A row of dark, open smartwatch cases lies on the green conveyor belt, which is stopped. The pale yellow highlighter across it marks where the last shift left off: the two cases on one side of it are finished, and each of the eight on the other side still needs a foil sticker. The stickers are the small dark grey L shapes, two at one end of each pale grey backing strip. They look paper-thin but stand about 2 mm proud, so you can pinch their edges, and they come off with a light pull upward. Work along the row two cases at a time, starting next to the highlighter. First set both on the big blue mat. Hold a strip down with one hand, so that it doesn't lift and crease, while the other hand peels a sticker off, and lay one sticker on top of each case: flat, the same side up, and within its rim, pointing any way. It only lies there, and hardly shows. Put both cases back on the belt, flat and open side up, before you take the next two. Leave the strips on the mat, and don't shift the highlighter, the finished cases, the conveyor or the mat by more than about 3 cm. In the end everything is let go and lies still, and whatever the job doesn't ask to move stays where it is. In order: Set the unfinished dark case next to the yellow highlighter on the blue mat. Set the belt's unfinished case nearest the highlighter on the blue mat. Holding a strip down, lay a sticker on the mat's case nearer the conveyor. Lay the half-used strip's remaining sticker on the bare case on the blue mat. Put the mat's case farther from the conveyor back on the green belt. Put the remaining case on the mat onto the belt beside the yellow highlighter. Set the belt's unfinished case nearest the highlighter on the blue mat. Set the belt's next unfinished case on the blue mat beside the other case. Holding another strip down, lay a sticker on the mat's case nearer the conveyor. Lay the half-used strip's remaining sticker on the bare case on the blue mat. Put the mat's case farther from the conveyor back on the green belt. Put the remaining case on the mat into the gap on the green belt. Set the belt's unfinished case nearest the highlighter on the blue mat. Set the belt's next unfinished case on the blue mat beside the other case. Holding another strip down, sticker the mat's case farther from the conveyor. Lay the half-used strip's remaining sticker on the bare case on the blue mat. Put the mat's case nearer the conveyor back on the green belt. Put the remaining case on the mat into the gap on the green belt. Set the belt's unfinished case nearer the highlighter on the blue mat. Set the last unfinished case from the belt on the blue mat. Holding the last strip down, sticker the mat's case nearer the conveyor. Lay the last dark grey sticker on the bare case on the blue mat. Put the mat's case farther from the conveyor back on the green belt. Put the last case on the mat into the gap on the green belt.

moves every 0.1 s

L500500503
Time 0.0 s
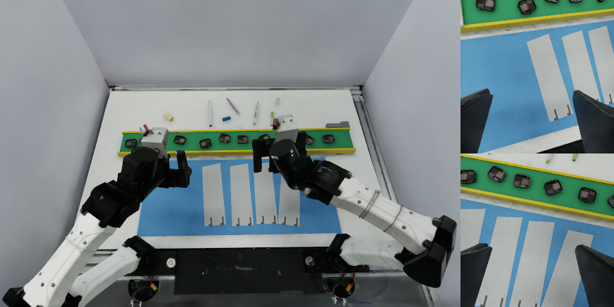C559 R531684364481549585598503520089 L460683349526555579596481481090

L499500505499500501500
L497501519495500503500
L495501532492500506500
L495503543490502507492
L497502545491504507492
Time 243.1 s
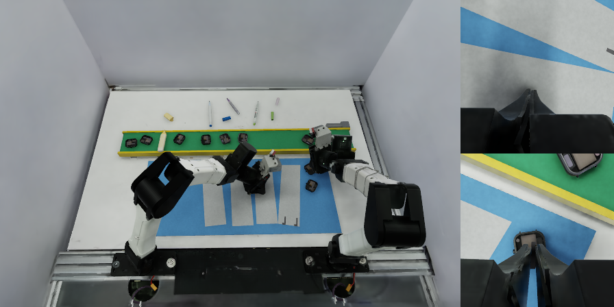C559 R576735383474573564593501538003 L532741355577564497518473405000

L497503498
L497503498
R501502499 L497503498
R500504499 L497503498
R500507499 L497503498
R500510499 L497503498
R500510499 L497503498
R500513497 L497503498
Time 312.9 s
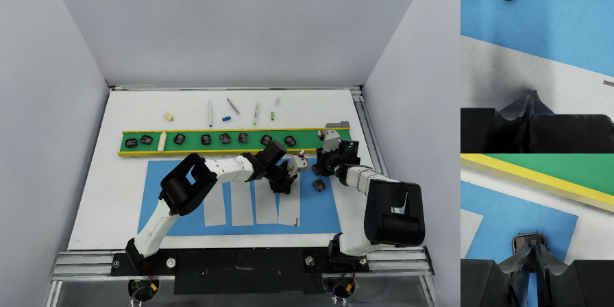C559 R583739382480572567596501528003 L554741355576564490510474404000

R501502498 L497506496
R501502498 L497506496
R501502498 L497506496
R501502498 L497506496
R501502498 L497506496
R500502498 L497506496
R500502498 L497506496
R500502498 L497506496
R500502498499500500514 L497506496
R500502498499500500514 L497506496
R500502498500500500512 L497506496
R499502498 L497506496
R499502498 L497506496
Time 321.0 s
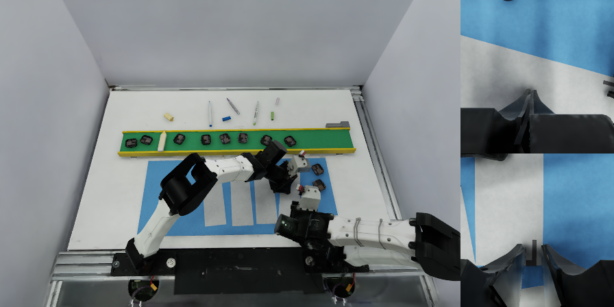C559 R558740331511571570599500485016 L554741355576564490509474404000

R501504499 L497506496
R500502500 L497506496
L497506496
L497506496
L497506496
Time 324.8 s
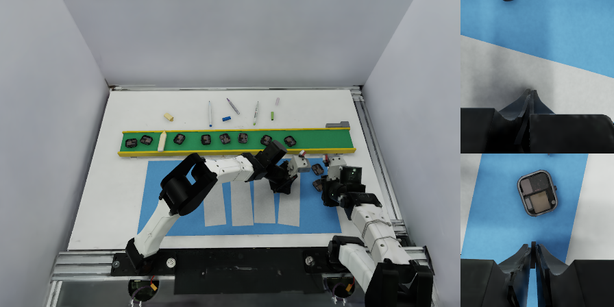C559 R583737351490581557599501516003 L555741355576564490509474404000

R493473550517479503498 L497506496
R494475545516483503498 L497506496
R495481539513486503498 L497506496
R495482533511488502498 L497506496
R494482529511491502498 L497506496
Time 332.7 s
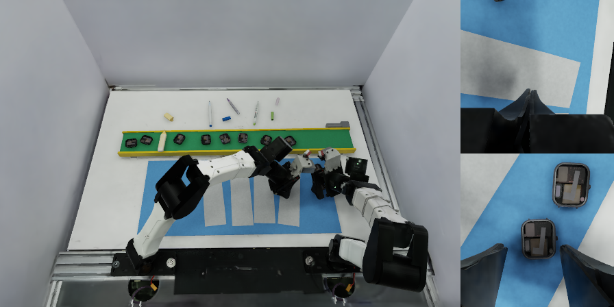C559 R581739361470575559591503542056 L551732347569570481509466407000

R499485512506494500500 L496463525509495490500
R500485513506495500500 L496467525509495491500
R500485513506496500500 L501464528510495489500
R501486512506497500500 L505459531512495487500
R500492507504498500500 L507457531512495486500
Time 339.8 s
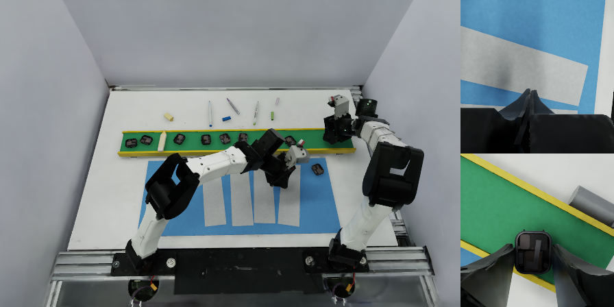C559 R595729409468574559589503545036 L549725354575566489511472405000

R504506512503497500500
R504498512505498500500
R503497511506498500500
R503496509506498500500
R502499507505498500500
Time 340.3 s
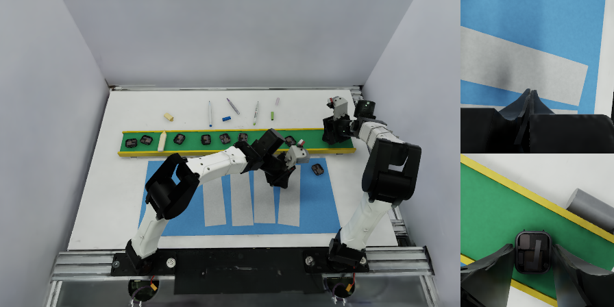C559 R595732412468574560589502545036 L549725354575566489511472405000

R501504503503497500500
R500506502502497501500
R500505502502497501500
R500503502502498500500
R500505501
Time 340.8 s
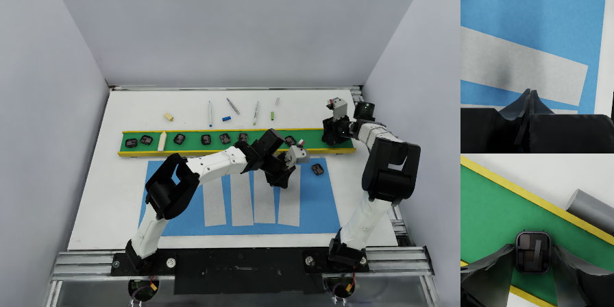C559 R596734412468573560589502545036 L549725354575566489511472405000

R500505501
R500504501
R500504501
R500505501
R500504501
R500504501
R500504501
R500505501
R500504501
R500504501
R500504501
R500504501
R500504501
R500504501501498500519
R500504501501498500519
R500504501501498500516
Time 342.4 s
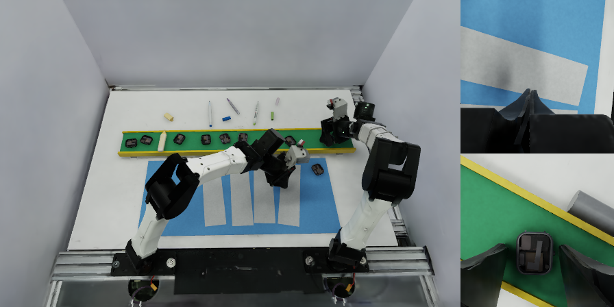C559 R595734412467572561589502546053 L549725354575566489511472405000

R502505500
R502505500
R501505499
R501504499
R501500499
R501495499
R501477499
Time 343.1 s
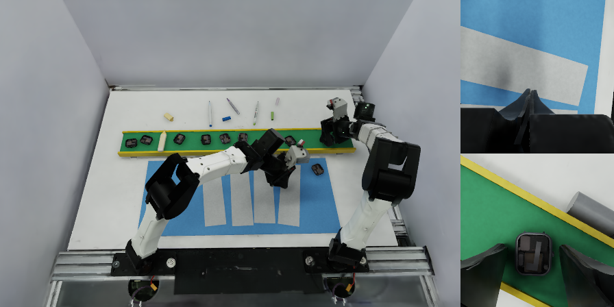C559 R595734412466572561588501547054 L549725354575566489511472405000

R501459499
R499446494
R497434491
R491440477502502499500
R485447465503503499500
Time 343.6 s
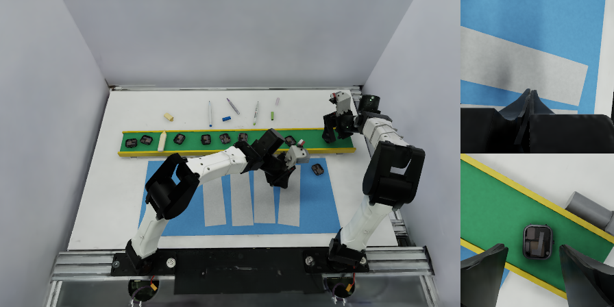C559 R595723410466573560588502547054 L549725354575566489511472405000

R485460468502503499500
R483477462500504500500
R480488462499505500500
R479494459499505501500
R480494463501506500500
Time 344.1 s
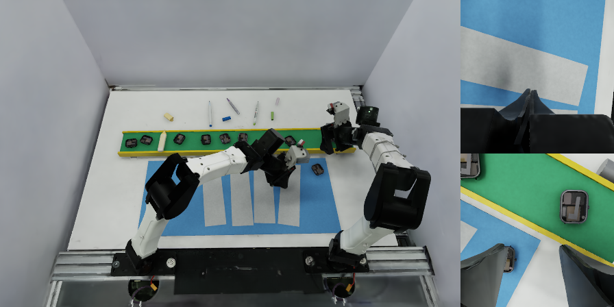C559 R589721394468575558589503545054 L549725354575566489511472405000

R483494470505506500500
R484500471505506500500
R487509477504506500500
R491511487505505499500
R494511495506505499500
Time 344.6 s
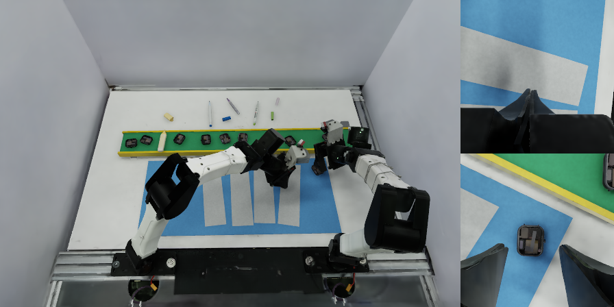C559 R584728382470575559591503542054 L549725354575566489511472405000

R496506500506504499500
R498500505507504500500
R499496509507503500500
R499497509506502500500
R499498507504502500500
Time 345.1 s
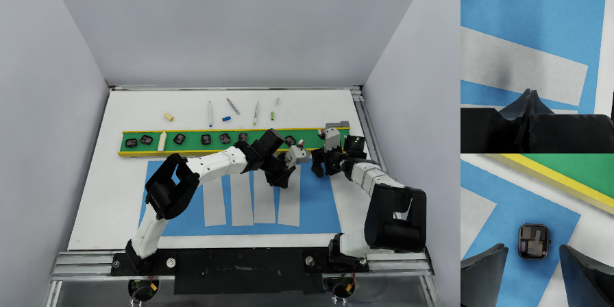C559 R583735380472574561592502540054 L549725354575566489511472405000

R499500505503502500500
R499502504502502500500
R498500504
R499500504
R498500504
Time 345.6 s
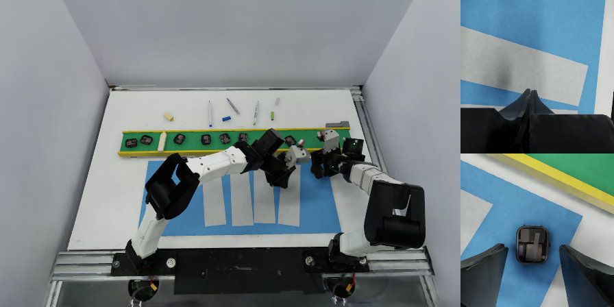C559 R583738380472573562592501540054 L549725354575566489511472405000

R498498503
R498496503
R498494504
R498493504
R498493503
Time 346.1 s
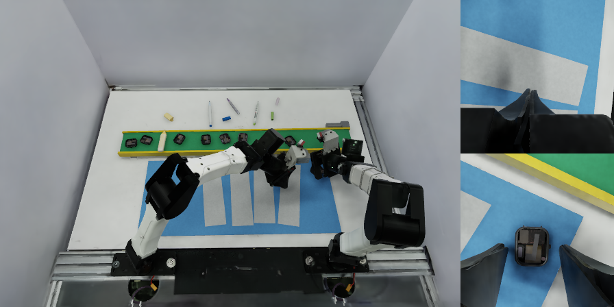C559 R583739381472573563592501540054 L549725354575566489511472405000

R498494502
R498494503
R499494503
R500494503
R501494503
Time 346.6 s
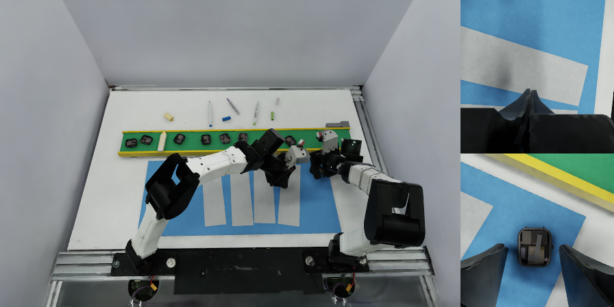C559 R583739381473573562592502538054 L549725354575566489511472405000

R501494503
R501494503
R501494502
R501496502
R500497501
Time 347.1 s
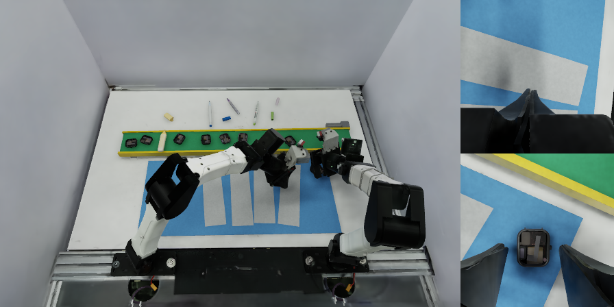C559 R583737381473572564592501538054 L549725354575566489511472405000

R500499501
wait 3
R500502499
R500503500
R500506500
R500509500
R500512500
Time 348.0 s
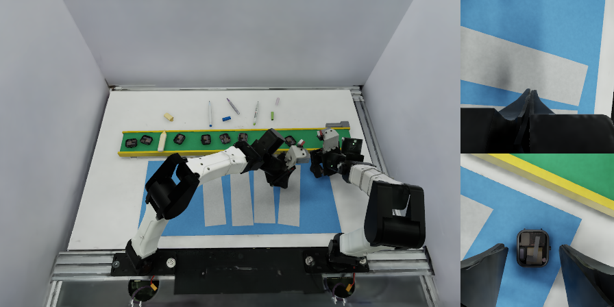C559 R583737382473572564592501538054 L549725354575566489511472405000

R500515499
R500519498
R499522496
R499521494
R499519494
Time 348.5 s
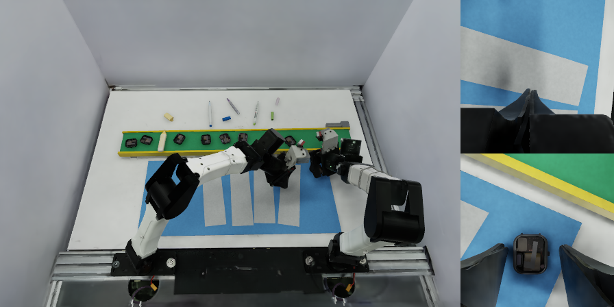C559 R583739383473572564592500538054 L549725354575566489511472405000

R499515494
R499514495
R499514493498499500494
R499515493498499500494
R499514492498499500489
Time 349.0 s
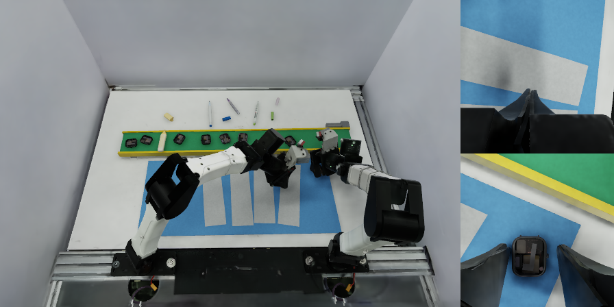C559 R583740383473571565592500538048 L549725354575566489511472405000

R499514492497499500489
R499512493497499500489
R500506497499499500489
R500504498500499500489
R500504498499499500489
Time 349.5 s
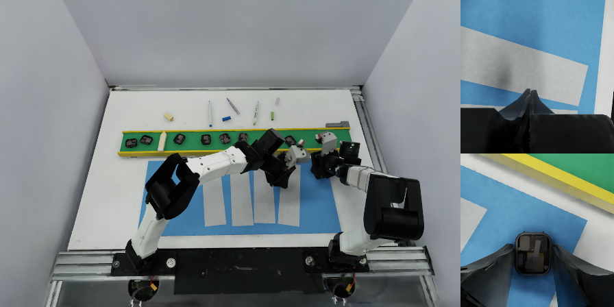C559 R583742382473572564592500538036 L549725354575566489511472405000

R499504498499499500494
R499504498499499500494
R499500498499499500494
R499495498499499500504
R499480499
R499464501
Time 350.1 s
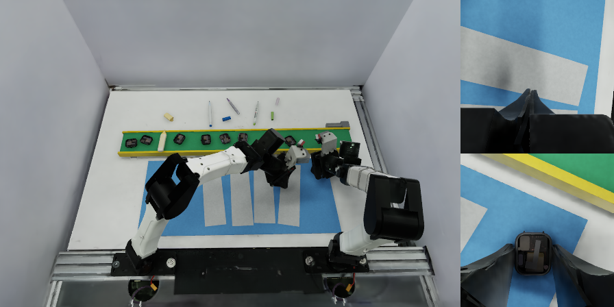C559 R583742382473572564592501538036 L549725354575566489511472405000

R496448515
R494435532
R491446542
R490466540
R491488535494503501500
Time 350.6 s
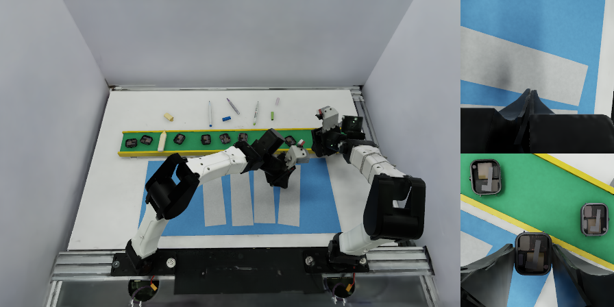C559 R581723395471569567591497542036 L549725354575566489511472405000

R494497523493504501500
R494495528496504501500
R494493534499503501500
R493493538500503501500
R494502531500503500500
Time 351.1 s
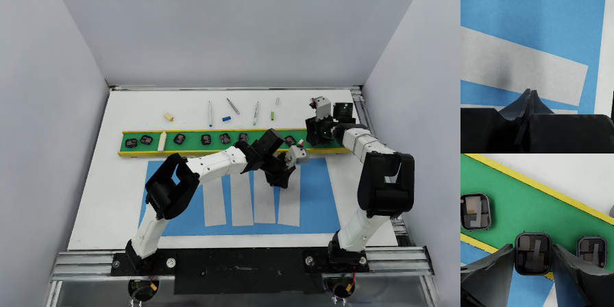C559 R578727407471573562591501541036 L549725354575566489511472405000

R496506521501503500500
R497506516502503500500
R499503515503503500500
R499501512504503500500
R499500510504502500500
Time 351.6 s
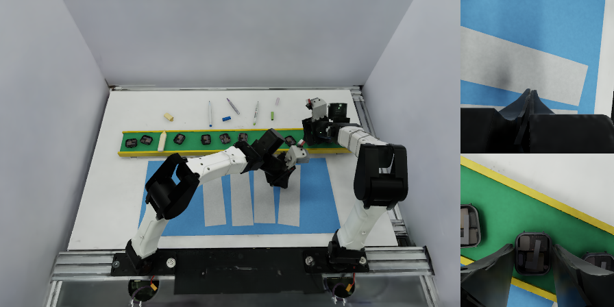C559 R577732411472574561592501540036 L549725354575566489511472405000

R499501507503502501500
R498504505
R498506503
R498505502
R498505502
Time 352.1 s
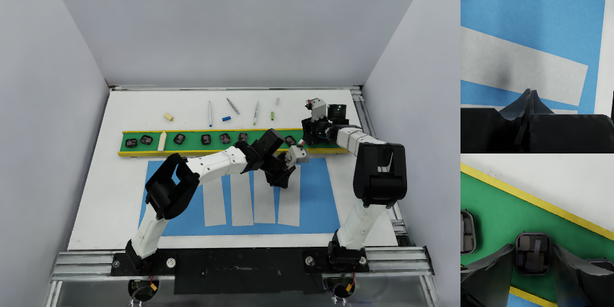C559 R577734412472572563592500540036 L549725354575565489511472405000

R499505501
R498505501
R498505500
R498505500
R499505500
R499505500
R498505500
R499505500
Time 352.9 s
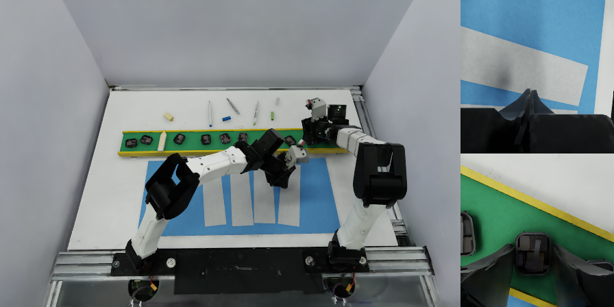C559 R577734412472572564592500540036 L549725354575565489511472405000

R499505500
R499505499
R499505499
R499505498
R499505498
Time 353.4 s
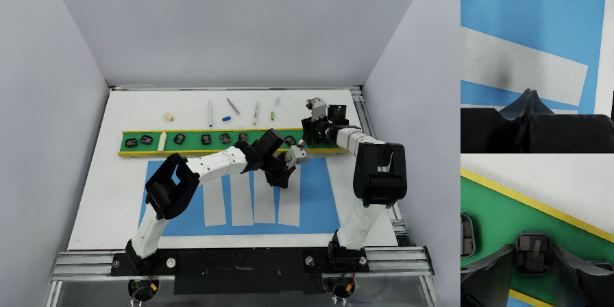C559 R577734413472571564592500539036 L549725354575565489511472405000

R499505498499501500519
R499505498499501500519
R499505498498501500515
R497506495497500500500
R497505495497500500500
R497505495497500500500
R497505495497500500500
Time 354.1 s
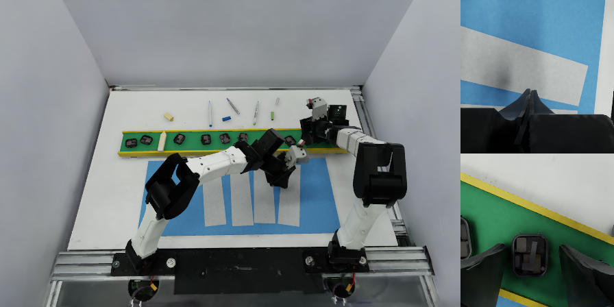C559 R578734413474571566593499538054 L549725354575565489511472405000

R497500495497499500500
R497495495497499500500
R497475495
R497455495
R498436488
R502416485
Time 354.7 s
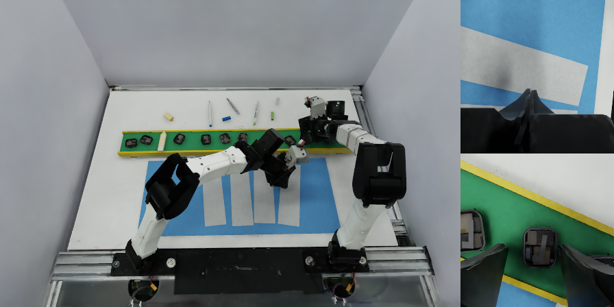C559 R576730410473576559592503539054 L549725354575565489511472405000

R504423488505501500500
R505433485507501500500
R505452483506501500500
R505465479504501500500
R506469480504501500500
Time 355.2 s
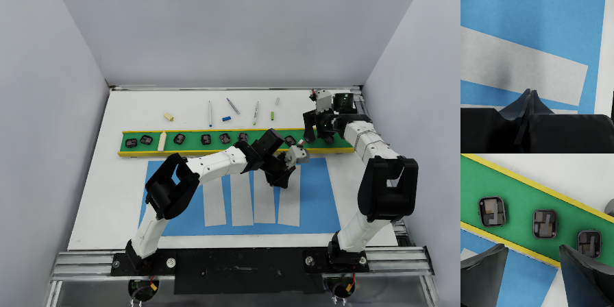C559 R576716405473575560592502539054 L549725354575565489511472405000

R506471485505501500500
R506476491505501500500
R506481495506500500500
R505485495506500500500
R506485497506500500500
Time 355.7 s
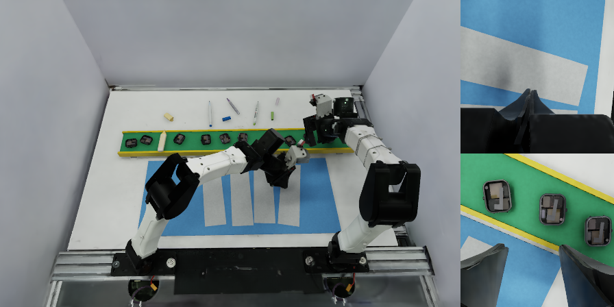C559 R576719399473577557592504539054 L549725354575565489511472405000

R505481500508500500500
R505477504510500500500
R505476505511500500500
R505473507511500500500
R505470508511500500500
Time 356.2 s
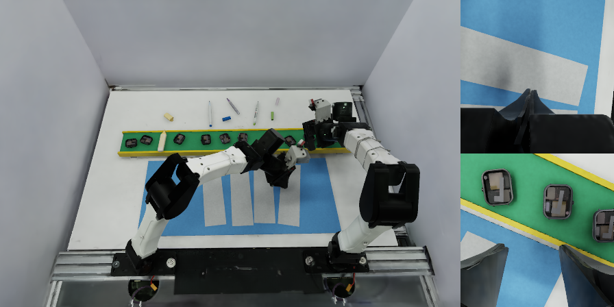C559 R576722398473578556592504539054 L549725354575565489511472405000

R505469509511500500500
R505469508511500500500
R505469508510500500500
R504472507510500500500
R504480506507500500500
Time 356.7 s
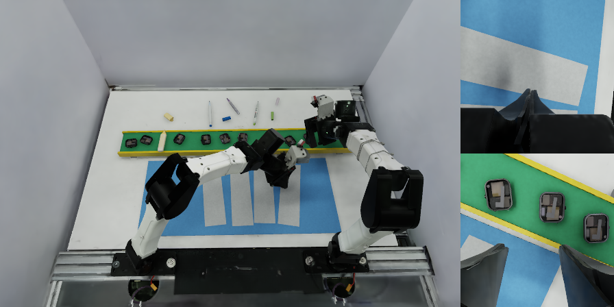C559 R576715399473574562592501539054 L549725354575565489511472405000

R503490505504500500500
R501498503
hold
hold
hold
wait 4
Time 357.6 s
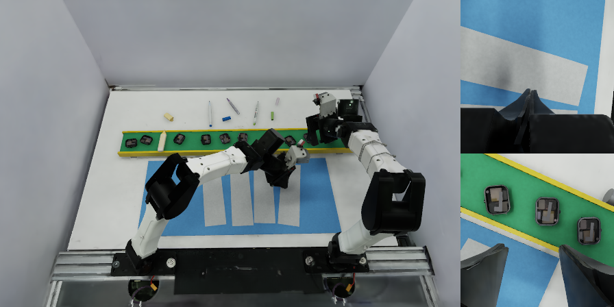C559 R577713400473572564592500539054 L549725354575565489511472405000

hold
R500502500
R500503500
R500502500 L500500500500500500540
L500500499500500500540
L500500500500500500540
L499500500500500500525
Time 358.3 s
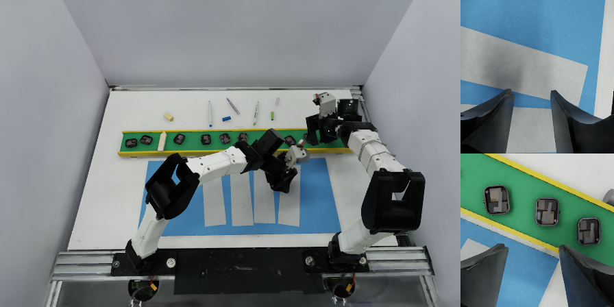C559 R577714400473572564592500539054 L549725354575565489511472405046

L499500500501500500521
L500500500500500500511
hold
hold
hold
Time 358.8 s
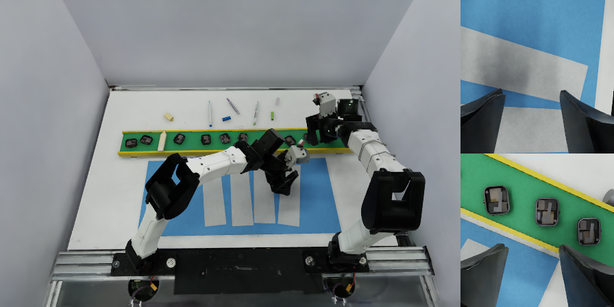C559 R577714400473572564592500539054 L549725354575565489511472405062

hold
hold
hold
hold
hold
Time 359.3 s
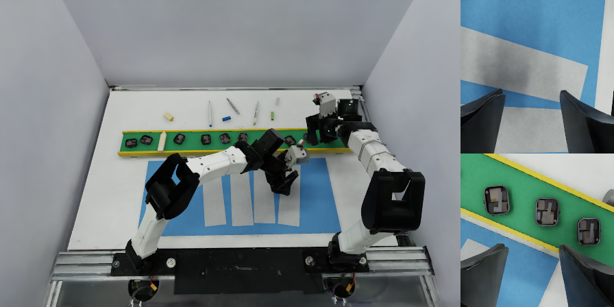C559 R577714400473572564592500539054 L549725354575565489511472405062

hold
hold
hold
hold
hold
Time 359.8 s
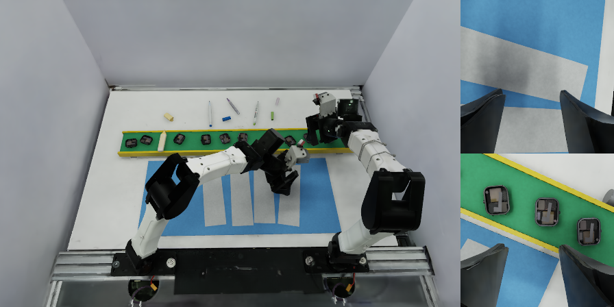C559 R577714400473572564592500539054 L549725354575565489511472405062

done
